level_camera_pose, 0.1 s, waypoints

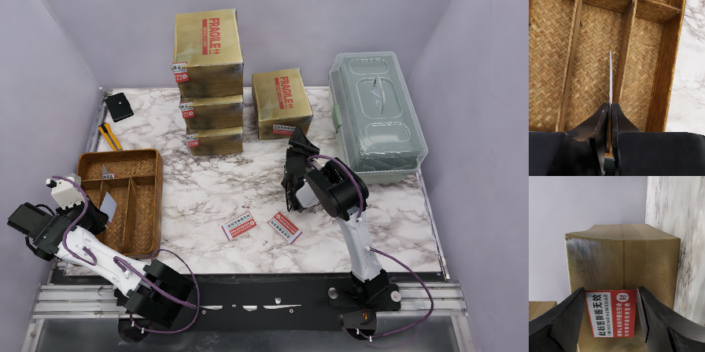R 124 904 619, 38 0 92, 0 100 0, 52. L -432 829 304, -5 67 74, 95 -20 25, 0. Camera 982, 1 89 46, 100 -1 0
R531726405538500592500600500052 L392707326495567574595480525000

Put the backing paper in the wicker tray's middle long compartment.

R531727406538499592500600500046 L392707326495566575595479524000
